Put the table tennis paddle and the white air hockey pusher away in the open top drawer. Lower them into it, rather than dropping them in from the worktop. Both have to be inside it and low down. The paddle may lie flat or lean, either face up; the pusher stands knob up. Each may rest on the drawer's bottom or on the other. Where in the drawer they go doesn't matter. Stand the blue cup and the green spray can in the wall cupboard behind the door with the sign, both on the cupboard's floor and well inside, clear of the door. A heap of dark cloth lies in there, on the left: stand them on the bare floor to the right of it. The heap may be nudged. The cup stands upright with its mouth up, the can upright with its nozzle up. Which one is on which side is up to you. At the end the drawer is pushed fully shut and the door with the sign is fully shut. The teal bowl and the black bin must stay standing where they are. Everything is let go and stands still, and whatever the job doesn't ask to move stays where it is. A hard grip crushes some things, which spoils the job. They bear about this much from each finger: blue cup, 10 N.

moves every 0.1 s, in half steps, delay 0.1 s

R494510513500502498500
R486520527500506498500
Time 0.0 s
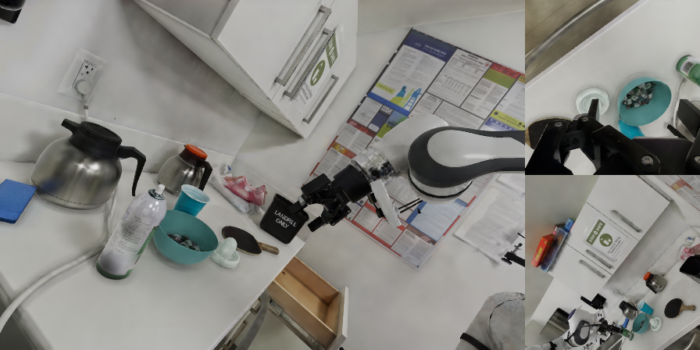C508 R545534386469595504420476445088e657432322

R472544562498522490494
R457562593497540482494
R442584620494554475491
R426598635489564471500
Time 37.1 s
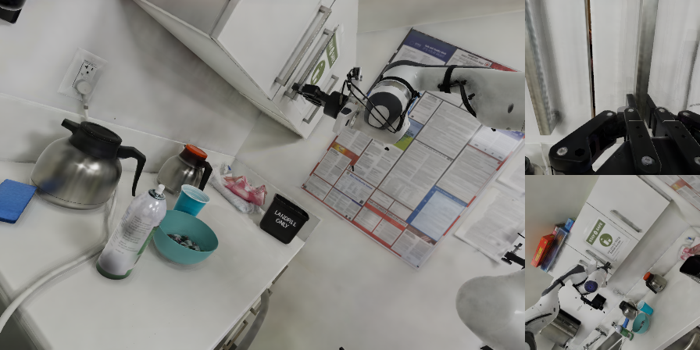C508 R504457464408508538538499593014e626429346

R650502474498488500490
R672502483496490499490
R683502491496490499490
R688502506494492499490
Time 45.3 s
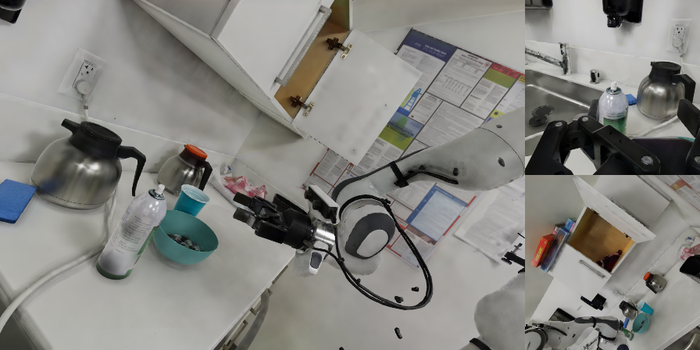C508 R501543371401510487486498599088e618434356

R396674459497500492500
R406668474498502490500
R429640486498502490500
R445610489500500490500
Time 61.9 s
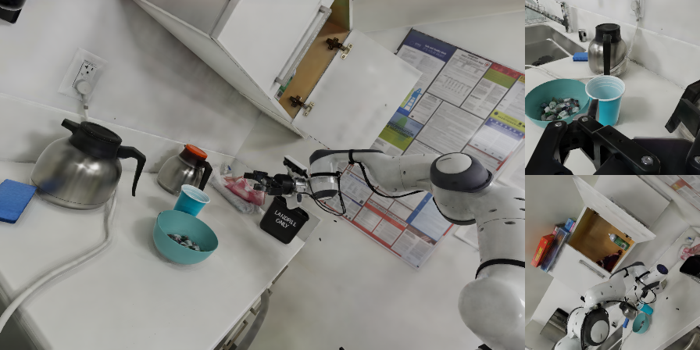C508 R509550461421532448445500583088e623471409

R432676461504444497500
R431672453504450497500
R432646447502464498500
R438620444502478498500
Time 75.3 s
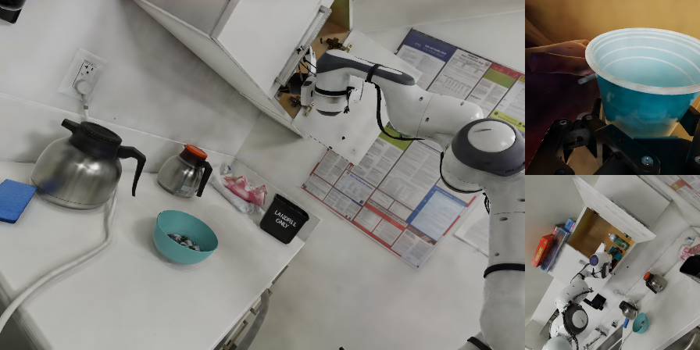C508 R475462496416534543545500589082e606451386

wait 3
R500500502498500498506
R500500502498500498506
R517500493498500498505
R531500482
R555500468
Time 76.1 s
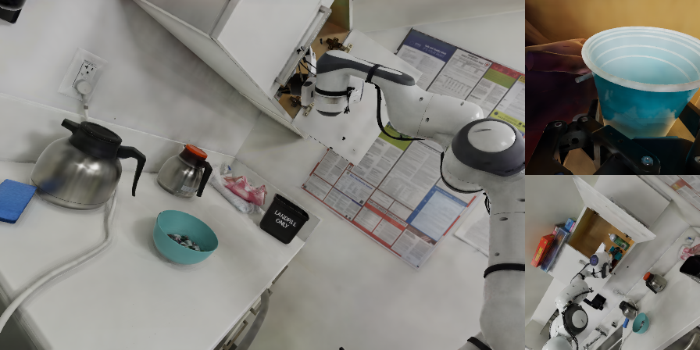C508 R477462497416534543546500589088e608449385

R575498454
R598498443
R614502432
R638506419
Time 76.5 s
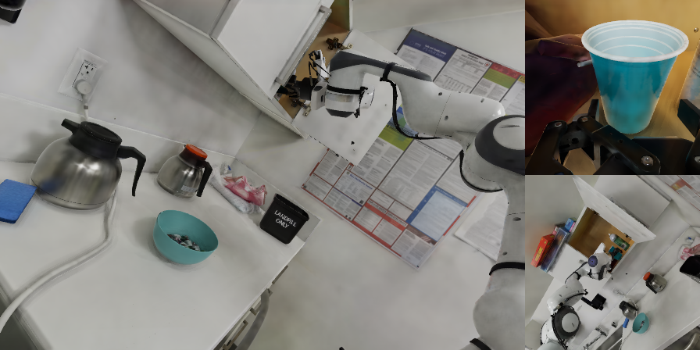C508 R488461492415533542545503589088e615442378

R659510412505500495500
R676514417505498495480
R688516427506496497480
R694518450506496499469
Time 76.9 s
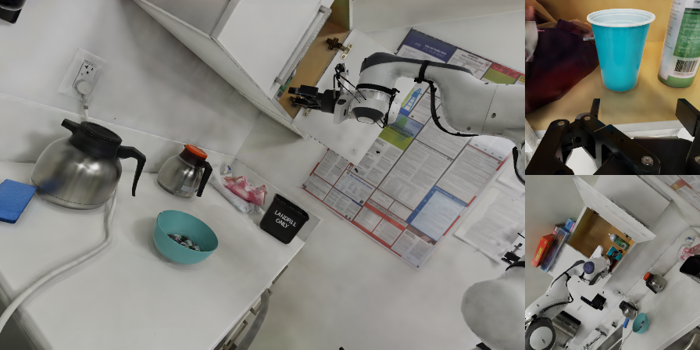C508 R511461484415531543545502589074e625433362

R696518470507496503479
R692518493507496505473
R684518509507496507482
R674518523507496507469
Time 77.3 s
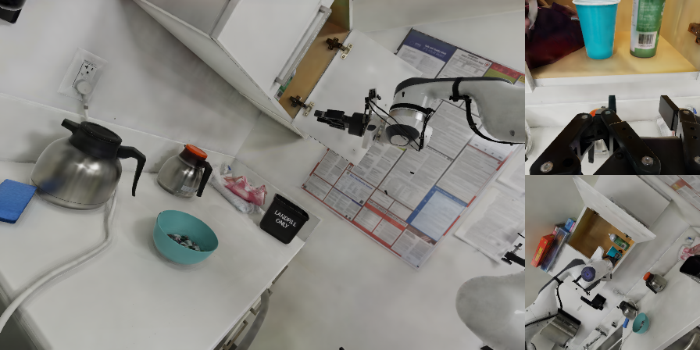C508 R541464483414528543545501589045e631429347

R666518532508494509477
R659518537508494509471
R656518544508494511481
R655516548508494511480
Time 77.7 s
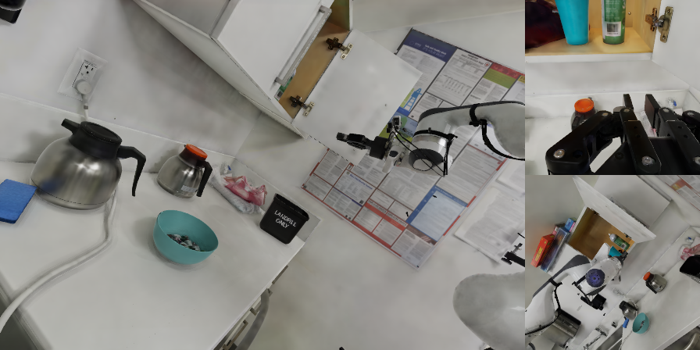C508 R569467489413523544545501589014e634428345

R653518553506492509486
R653522563506492509500
R653526573505490507500
R646526592505490507500
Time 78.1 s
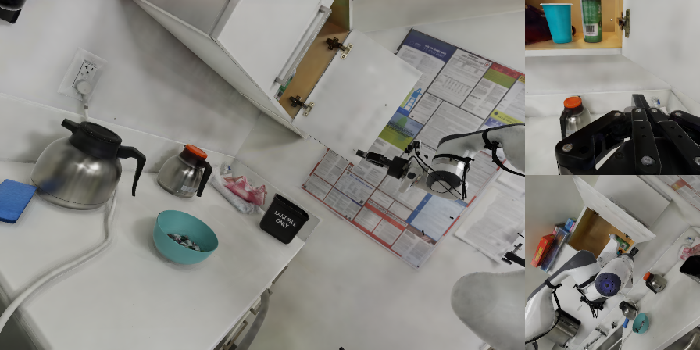C508 R595468495412516545546501589001e639429352

R640528608505490505500
R617528634505488505500
R594528654505488505500
R542528661505488505500
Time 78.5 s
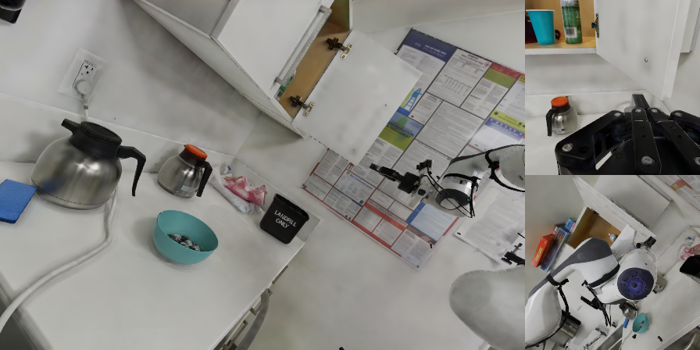C508 R616470509411510545546501589001e646433367

R499528660505488503500
R446524635502488502500
R408516611500490502500
R406510581498492500500
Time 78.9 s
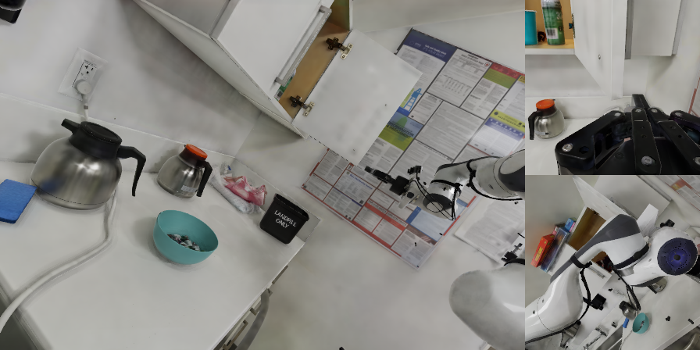C508 R614473527409507542542499591001e650441383

R419504561
R453502545
R479502534
R495504529
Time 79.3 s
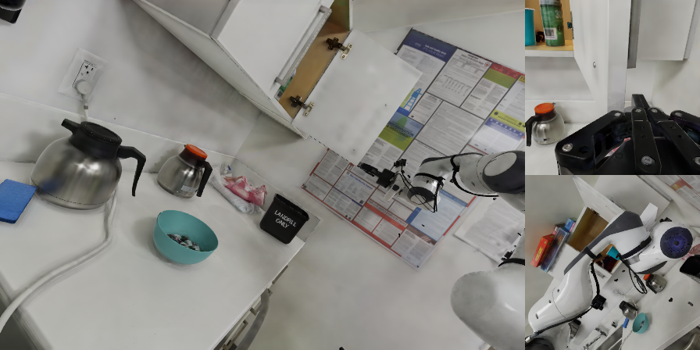C508 R604473531408507540540498592001e649444388

R499508527
R498510525
R498510523
R496510521
